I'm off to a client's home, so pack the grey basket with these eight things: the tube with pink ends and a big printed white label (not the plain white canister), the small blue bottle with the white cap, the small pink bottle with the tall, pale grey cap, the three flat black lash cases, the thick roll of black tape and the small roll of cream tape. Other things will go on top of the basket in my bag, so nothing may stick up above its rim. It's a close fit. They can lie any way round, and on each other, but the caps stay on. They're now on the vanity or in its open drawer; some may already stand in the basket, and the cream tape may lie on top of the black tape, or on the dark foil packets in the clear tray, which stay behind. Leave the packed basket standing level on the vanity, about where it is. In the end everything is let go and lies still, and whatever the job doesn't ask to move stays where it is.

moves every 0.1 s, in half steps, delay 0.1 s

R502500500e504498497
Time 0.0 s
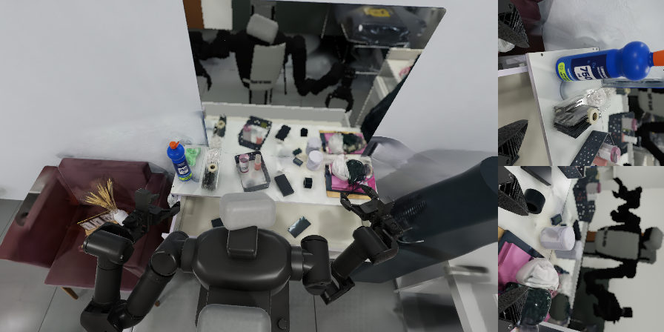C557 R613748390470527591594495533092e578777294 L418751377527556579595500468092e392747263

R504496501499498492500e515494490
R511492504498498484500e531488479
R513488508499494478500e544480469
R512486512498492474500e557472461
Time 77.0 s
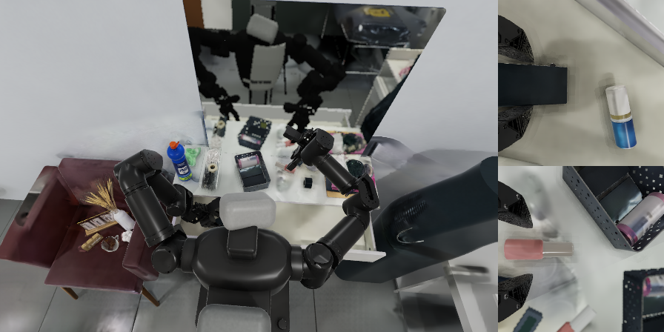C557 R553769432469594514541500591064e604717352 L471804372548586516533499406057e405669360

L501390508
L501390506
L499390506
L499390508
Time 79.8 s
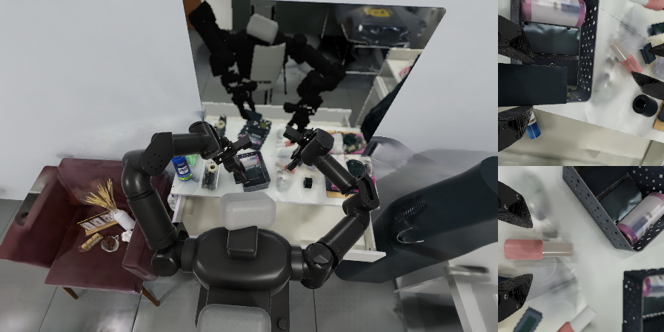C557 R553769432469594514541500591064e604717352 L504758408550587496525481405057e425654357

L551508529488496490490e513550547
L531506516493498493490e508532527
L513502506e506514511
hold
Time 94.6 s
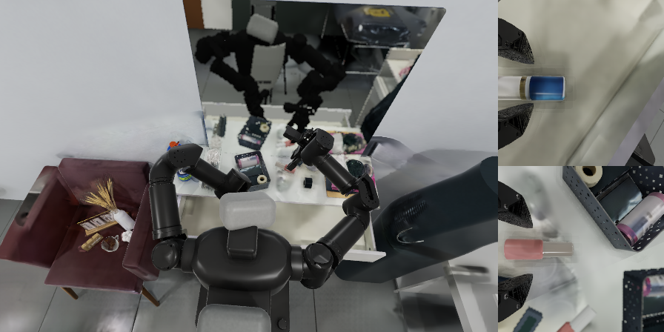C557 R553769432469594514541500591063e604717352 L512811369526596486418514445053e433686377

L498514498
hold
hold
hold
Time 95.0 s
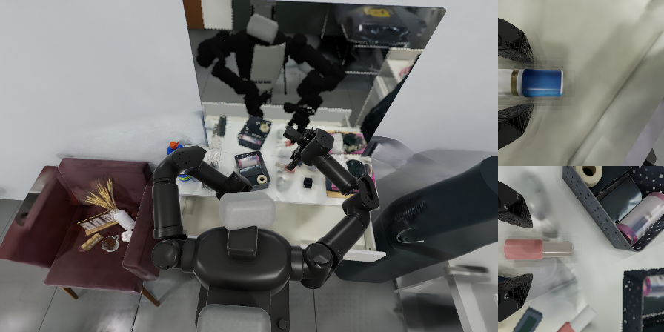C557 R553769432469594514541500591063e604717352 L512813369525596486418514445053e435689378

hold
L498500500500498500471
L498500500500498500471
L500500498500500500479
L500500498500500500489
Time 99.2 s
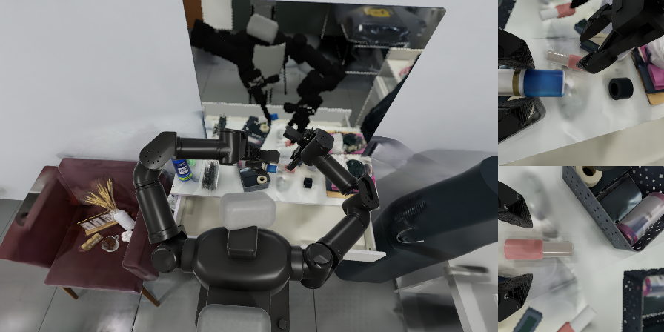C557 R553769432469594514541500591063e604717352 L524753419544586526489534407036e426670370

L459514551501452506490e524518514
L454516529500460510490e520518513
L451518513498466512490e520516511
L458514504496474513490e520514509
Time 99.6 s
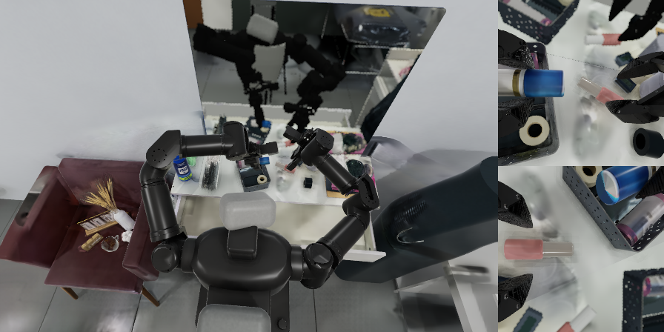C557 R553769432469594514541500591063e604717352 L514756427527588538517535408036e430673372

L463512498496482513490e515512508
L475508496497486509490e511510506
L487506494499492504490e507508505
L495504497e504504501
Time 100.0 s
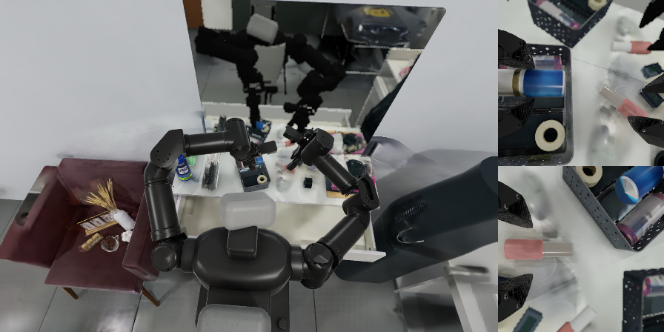C557 R553769432469594514541500591063e604717352 L508758426517590539524535409036e432675373

L501504496
L500504498
hold
hold
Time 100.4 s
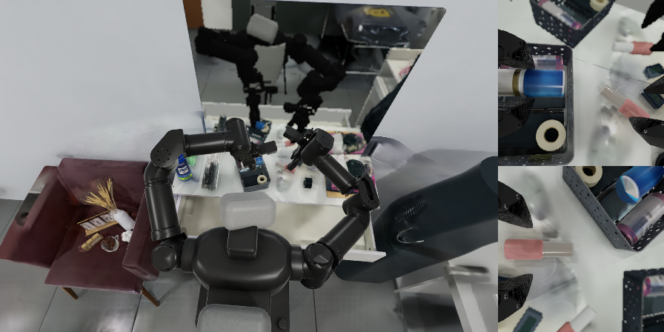C557 R553769432469594514541500591063e604717352 L507758426517591539524535409036e432675374

hold
L500510498
L500518498
L500522498
L498518498
L498518498
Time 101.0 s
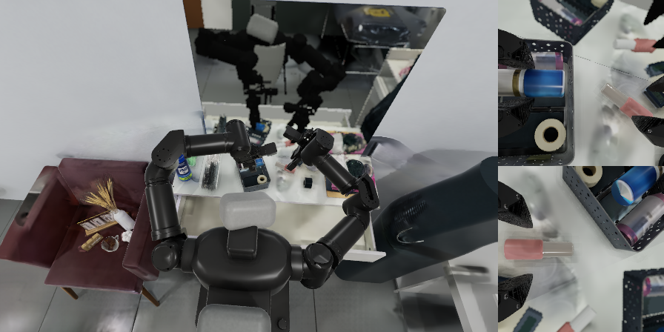C557 R553769432469594514541500591063e604717352 L508761426517591539524534409036e432677374

L498520500
L498522498
L498518500
L500518500
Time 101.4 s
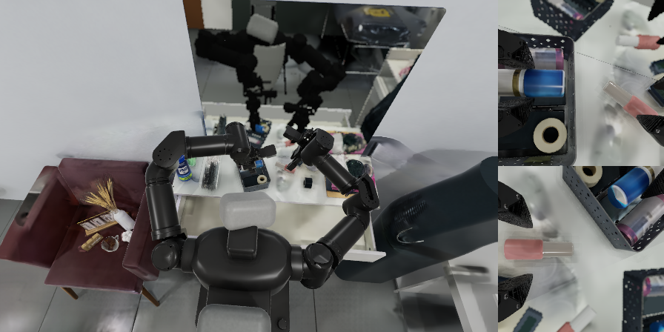C557 R553769432469594514541500591063e604717352 L508765426517591539524534409036e432679375

L500518500
L498518498
L500516498
L500512500
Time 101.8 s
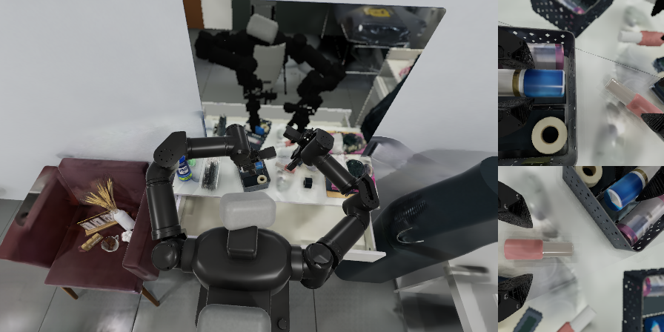C557 R553769432469594514541500591063e604717352 L508768426517591539524534409036e432680376

L498512500
L498510500
L500512498
L500510500
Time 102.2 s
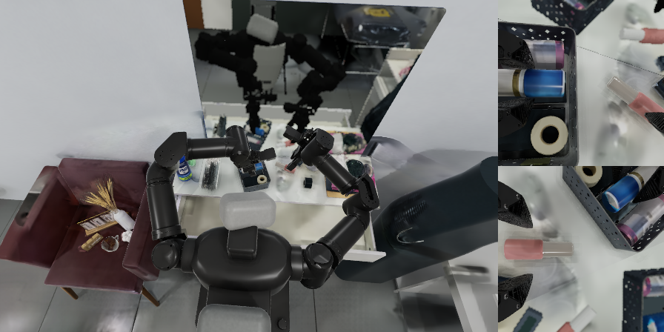C557 R553769432469594514541500591063e604717352 L508770426517591539524534409036e432681376

L498512500
L498510500
L500510500
L498508502
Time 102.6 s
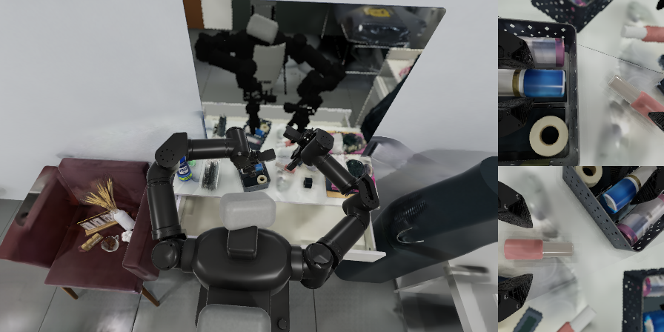C557 R553769432469594514541500591063e604717352 L507771426517591539524534409036e432682376

L497508505
L499508506
L499506506
L497506509
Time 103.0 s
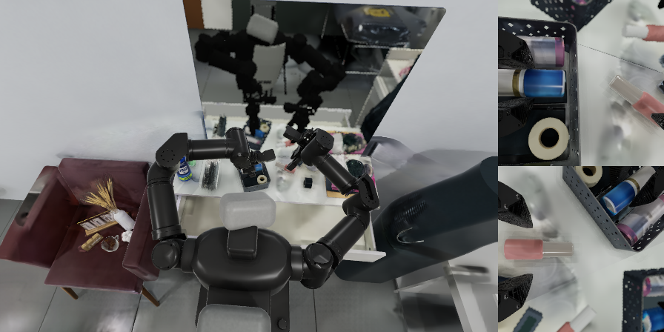C557 R553769432469594514541500591063e604717352 L507773428517591539524534409036e432684377

L499504504e499514504
Le501514504
hold
L501498504
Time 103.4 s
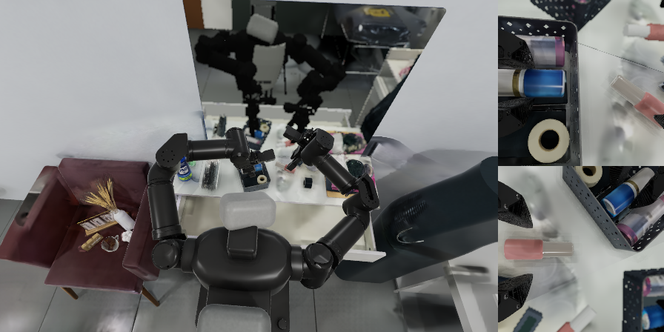C557 R553769432469594514541500591063e604717352 L507773427517591538524534409036e432685377

L499498504
hold
hold
hold
L500500500500500500514
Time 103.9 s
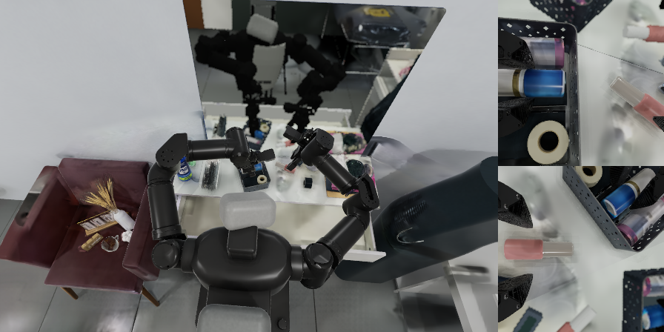C557 R553769432469594514541500591063e604717352 L507773428517591539524534409036e432685377

L500500500500500500507
hold
hold
hold
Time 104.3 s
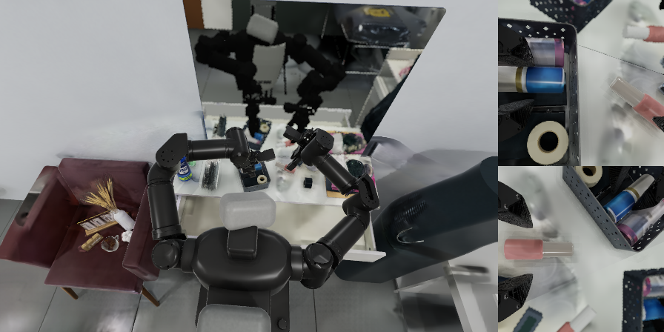C557 R553769432469594514541500591063e604717352 L507773428517591539524534409043e432685377

hold
hold
hold
L497454492
L494408485
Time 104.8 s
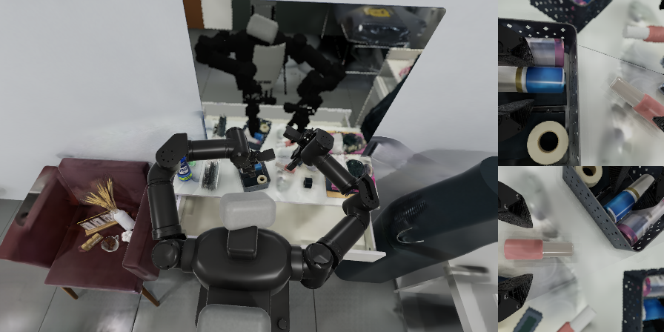C557 R553769432469594514541500591063e604717352 L506771427516591538524533409043e431682376

L488378486
L475384480
L457396468
L447404457e447428445
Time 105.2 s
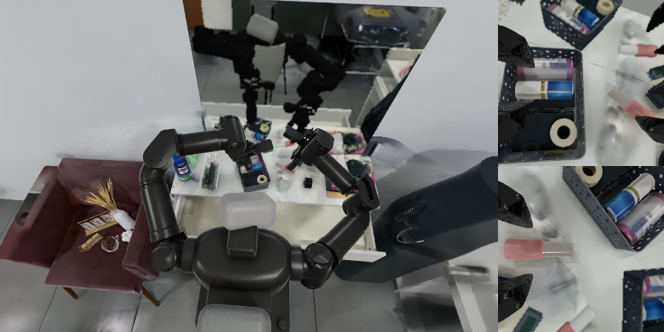C557 R553769432469594514541500591063e604717352 L500749422516591538525534409043e426672371

L466444475e468448460
L485480496
L497504496
hold
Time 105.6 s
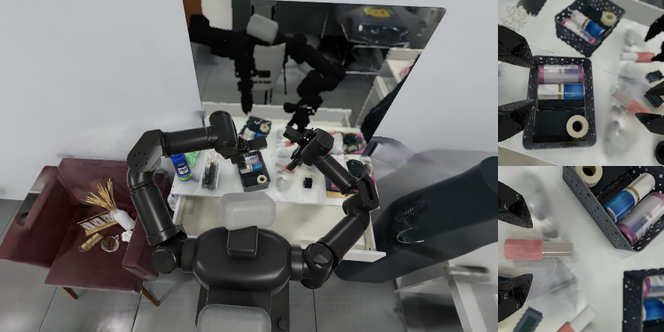C557 R553769432469594514541500591063e604717352 L496742419517591539525534409043e420665366

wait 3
L494502499e496502499
L475504496498494498500e477506497
L448508490495486493500e450516491
L426514479490482489500e425524483
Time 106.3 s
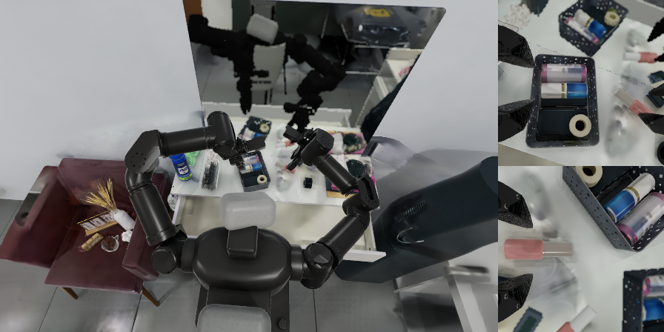C557 R553769432469594514541500591063e604717352 L491742418517591538529533410043e415667364

L408520469488476490500e407534476
L399522459488474488500e400544465
L395526445486472486500e392552452
L397526435486470486500e394558441
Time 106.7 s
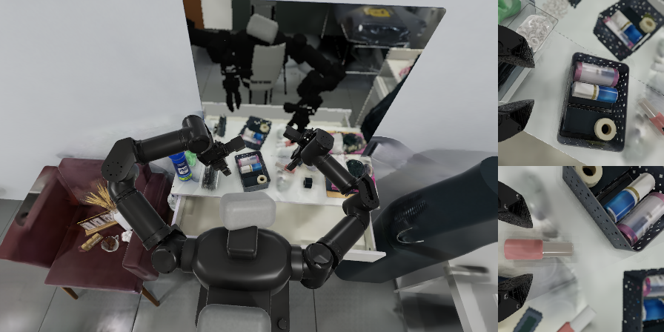C557 R553769432469594514541500591063e604717352 L472746409519592534548521415043e396675357

L404528428486472486500e401564434
L413528422486474486500e410566427
L425524420486476488500e426562424
L440520426486480490500e441556430
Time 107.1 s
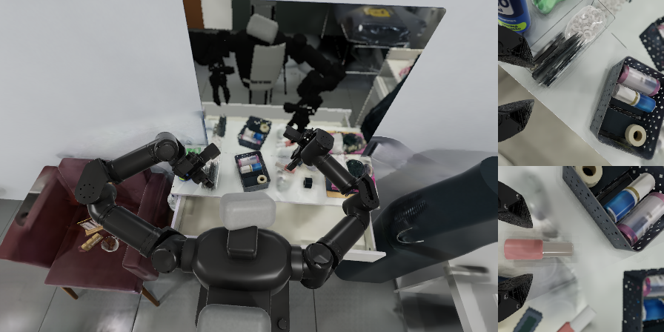C557 R553769432469594514541500591063e604717352 L454751393522593528565508424043e378687344

L454518436489484492500e456548438
L468514452493488493500e468538450
L481508470495494495500e483524468
L492504487e494510489
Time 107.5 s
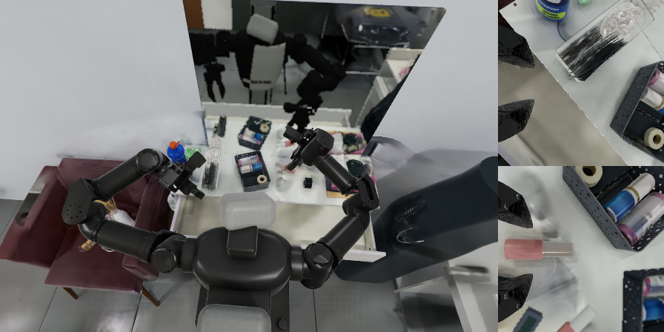C557 R553769432469594514541500591063e604717352 L447753383524594525571500430043e371694334

hold
hold
hold
hold
R498508498500500500488
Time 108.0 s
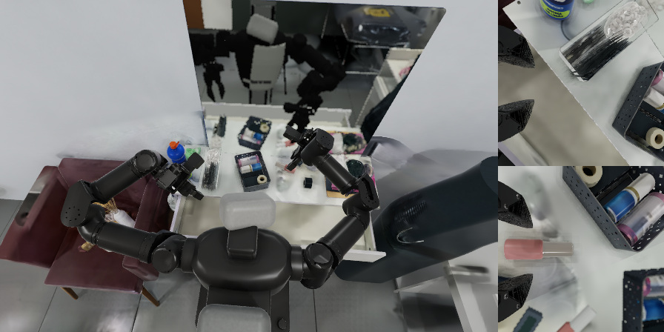C557 R553769432469594514541500591063e603718352 L446753383524594525572500430043e370695332

R494514499500500500488
R492518499500500500491
R494512499
R498510498
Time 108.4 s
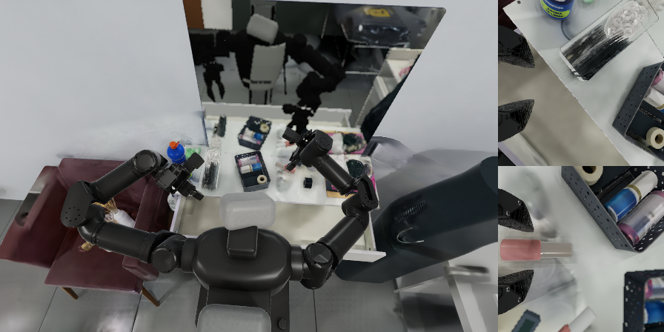C557 R552772432469594514541500591052e603719352 L446753383524594525572500430043e370695332

R498512500
R498514498
R498514498
R498510500
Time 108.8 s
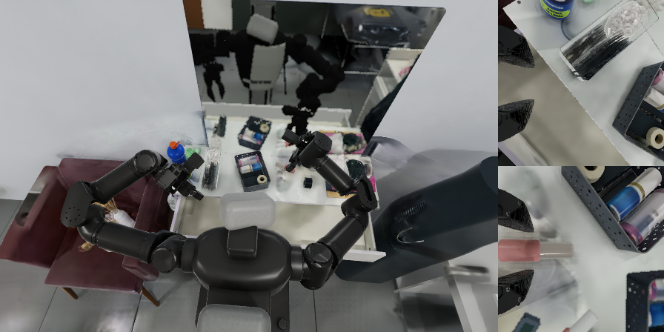C557 R552774432469594514541500591052e603720352 L446753383524594524572500430043e370695332

R500510500
R500508500
R500510500
R500508500
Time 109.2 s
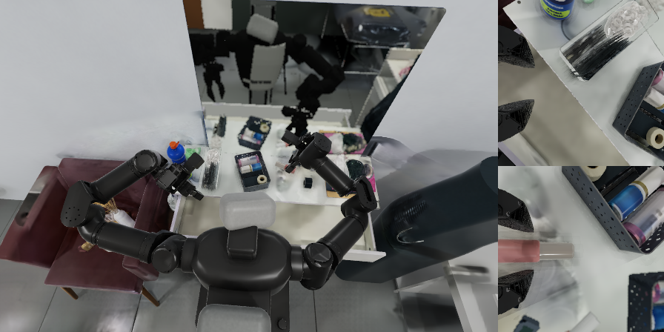C557 R552776432469594514541500591052e603721352 L446753383524594524572500430043e370695332

R500508500
R500508500
R500510500
R500506500
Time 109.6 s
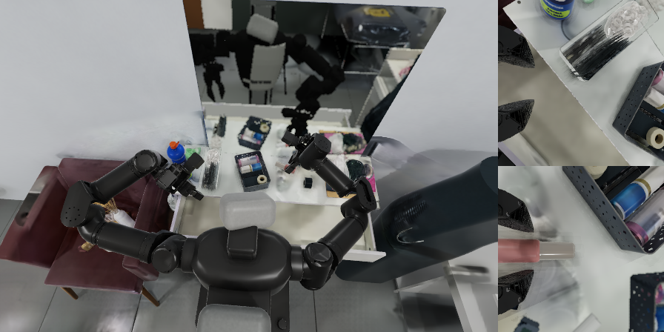C557 R552777432469594514541500591052e603722352 L446753383524594524572500430043e370695332

R500506500
R498506500
R498508500
R498506500
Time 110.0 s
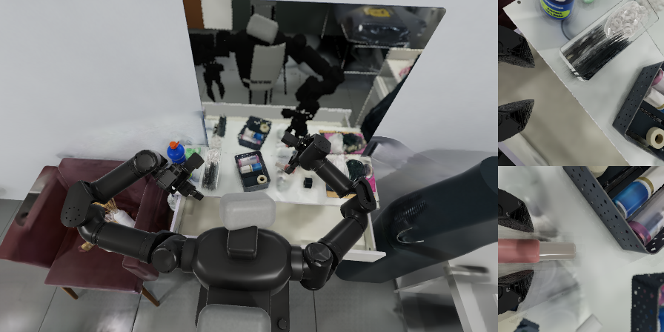C557 R552778432469594514541500591052e603723351 L446753383524594524572500430043e370695332

R500506500
R500506500
R500506500
hold
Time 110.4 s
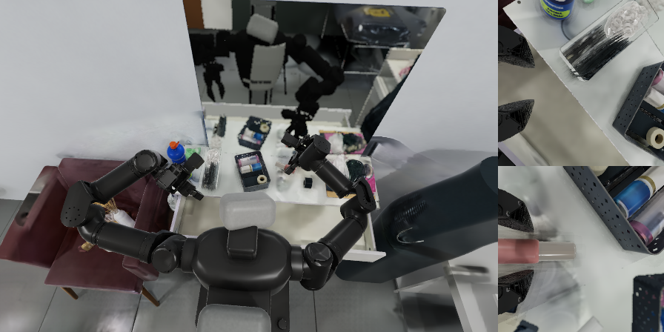C557 R552779432469594514541500591052e603723351 L446753383524594524572500430043e370695332

hold
hold
hold
R500500500500500500470
R500500500500500500470
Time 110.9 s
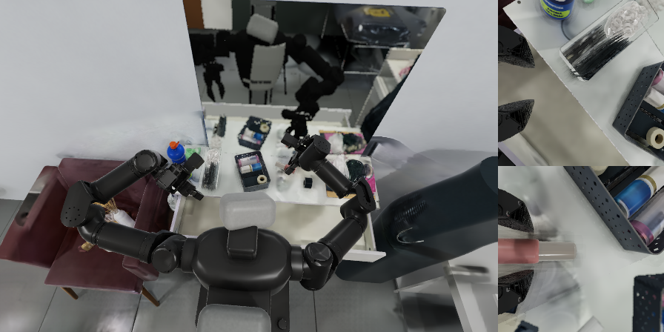C557 R552779432469594514541500591039e603723351 L446753383524594524572500430043e370695332

R500500500500500500477
R500500500500500500490
R500500500500500500490
R500500500500500500490
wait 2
R498458500
R496416501
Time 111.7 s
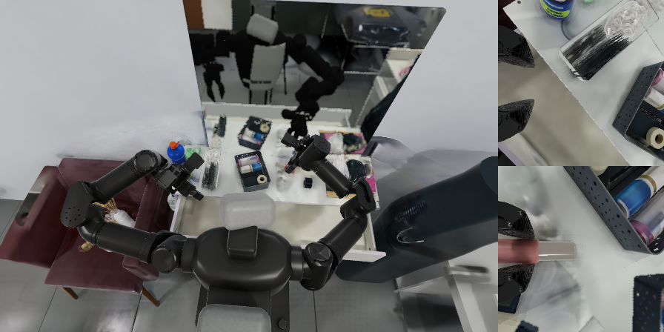C557 R552778431469594513541501591033e603721352 L446753383524594524572500430043e370695332

R478396499
R460402492
R443412486
R437418485
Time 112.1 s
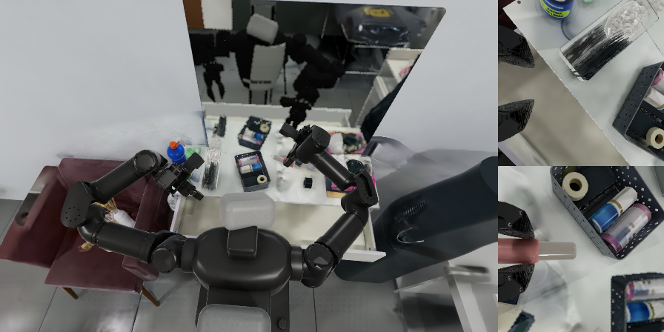C557 R543756429469594513542501591033e600712356 L446753383524594524572500430043e370695332

R460452490
R485484496
R502502498
hold
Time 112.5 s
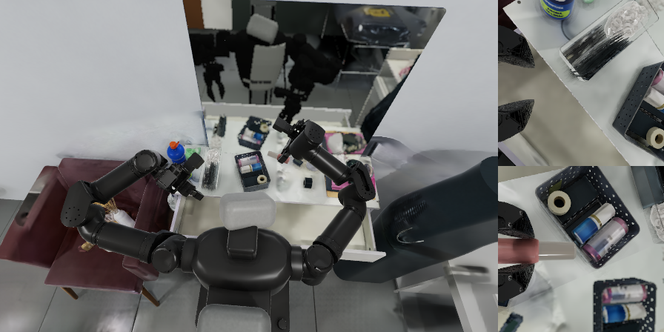C557 R540752428469594514541500591033e598708358 L446753383524594524572500430043e370695332

hold
R494504499502494500490e502504500
R476510500510480497490e502512498
R455518497517464493490e502520498
R431522488521452495490e501526496
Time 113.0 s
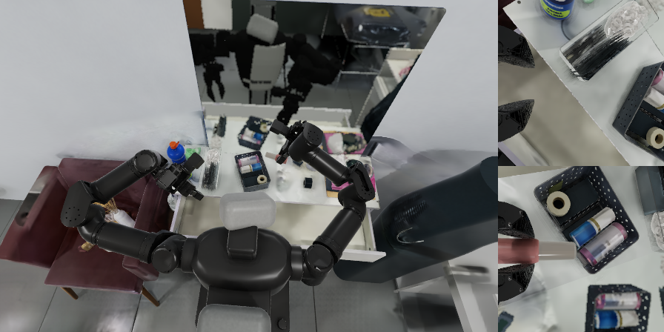C557 R534754428469594516527493596033e598710358 L446753383524594524572500430043e370695332

R414524479526444496490e503530495
R406520470526442498490e503530493
R409516461522446501490e503528493
R425512461519458503490e503524493
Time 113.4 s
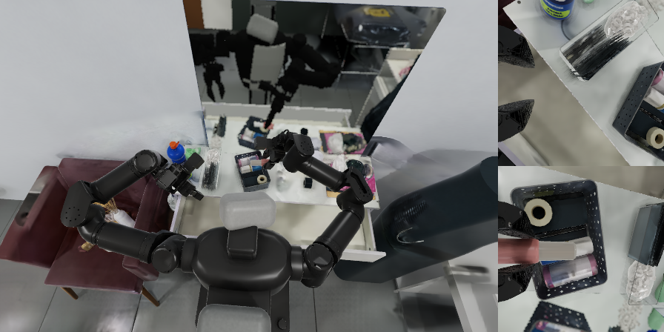C557 R513758422462590519483473595033e598716357 L446753383524594524572500430043e370695332

R453508471510474502490e503516495
R484504488504490501490e502506498
hold
hold
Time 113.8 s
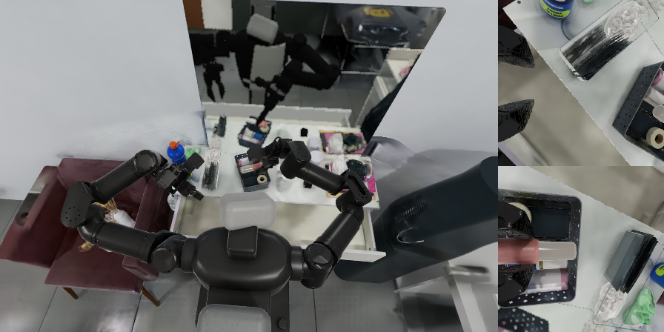C557 R509758419460589519476469592033e598718357 L446753383524594524572500430043e370695332

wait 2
R502508500
R500514500
R500518500
R500516500
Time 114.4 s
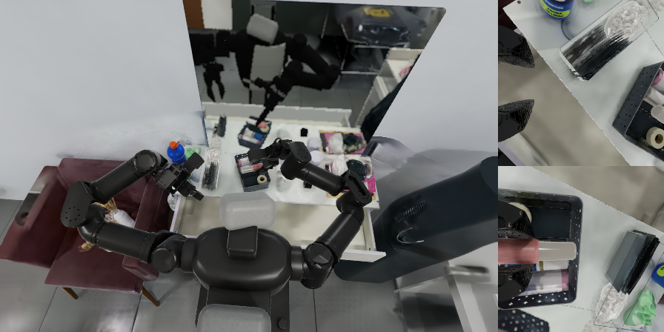C557 R509760419459589519476469592033e599719356 L446753383524594524572500430043e370695332

R502516500
R502514500
R502514500
R500512500
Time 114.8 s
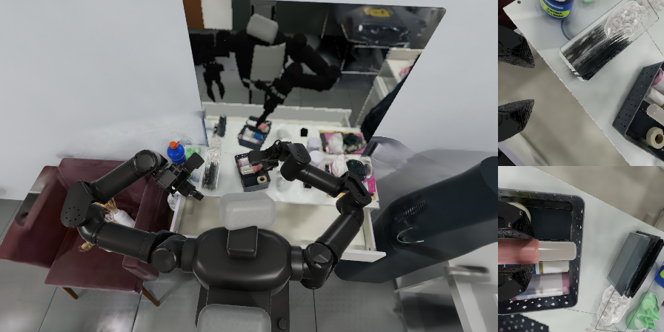C557 R509763419459589519476469592033e599720356 L446753383524594524572500430043e370695332

R500512502
R502510502
R502510502
R502510502
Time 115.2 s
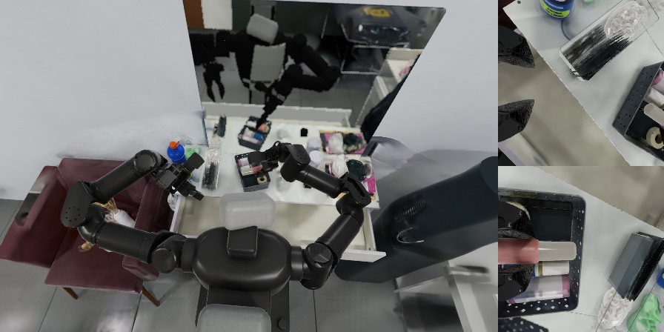C557 R509765419459589519476469592033e599721355 L446753383524594524572500430043e370695332

R500510502
R500508502
R500508502
R500508502
